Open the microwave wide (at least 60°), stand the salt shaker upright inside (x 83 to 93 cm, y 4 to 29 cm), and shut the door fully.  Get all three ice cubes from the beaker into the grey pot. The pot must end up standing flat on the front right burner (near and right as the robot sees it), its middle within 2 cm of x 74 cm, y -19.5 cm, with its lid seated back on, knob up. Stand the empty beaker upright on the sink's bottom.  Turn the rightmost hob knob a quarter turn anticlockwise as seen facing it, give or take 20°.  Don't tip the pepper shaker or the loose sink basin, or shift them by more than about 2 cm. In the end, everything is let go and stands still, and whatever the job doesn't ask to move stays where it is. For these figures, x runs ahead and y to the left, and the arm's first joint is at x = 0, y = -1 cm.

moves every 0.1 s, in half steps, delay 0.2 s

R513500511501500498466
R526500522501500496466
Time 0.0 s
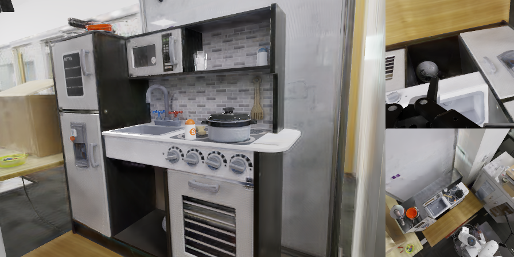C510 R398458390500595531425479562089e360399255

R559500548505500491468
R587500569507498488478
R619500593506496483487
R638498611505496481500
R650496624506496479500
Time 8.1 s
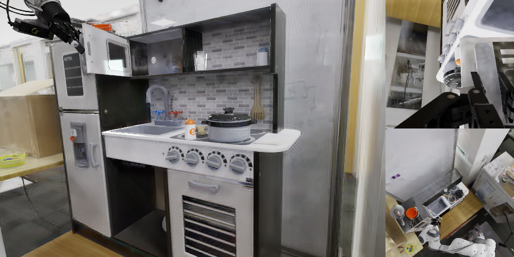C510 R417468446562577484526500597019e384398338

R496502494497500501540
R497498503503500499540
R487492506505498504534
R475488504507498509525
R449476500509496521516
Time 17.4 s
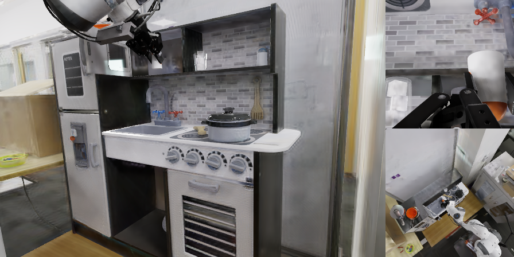C510 R472474459537568563415499552031e410394324

R547518626496490500490
R557532632495494502490
R556538625
R550538619
R533540589
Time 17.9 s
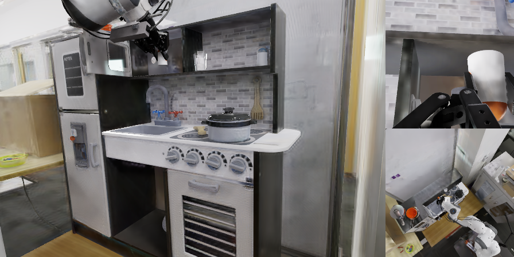C510 R478473477534568565411500546031e418402332

R522540562
R511532538
R505520521
R499510515
R497506509494498498490
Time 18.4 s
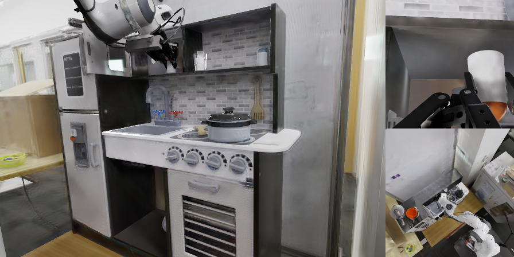C510 R483479487533567566411498546031e425412340

R495506507494498498490
R496508505494498498490
R496508505
R496506505
R499504502
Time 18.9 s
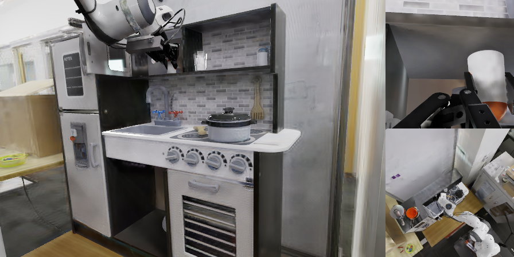C510 R482479488533568566411499545031e425412341

hold
R504502500
hold
hold
hold
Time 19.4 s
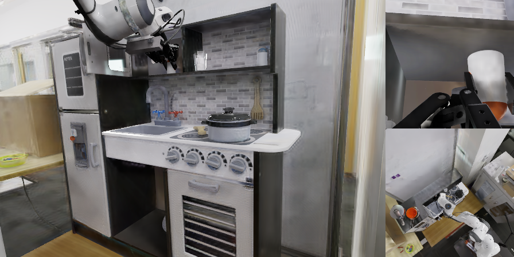C510 R482480489533569565411500545031e424413342

hold
R499500497500500500523
R499500497500500500523
R499500497500500500523
R499500497500500500516
R491490484500500500508
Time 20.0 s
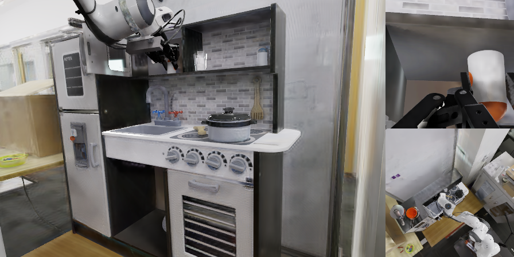C510 R482480489533569565411500545047e424413342

R483482470
R465458438497502501500
R447436408497504501500
R437416389492510505500
R431410376486518508500
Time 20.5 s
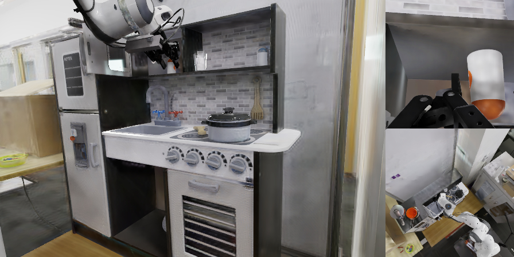C510 R481477486533569565411500545055e421409339

R438426387485518507500
R447446401485518507500
R463474427490514505500
R479496447494510504500
R488506464497508503500
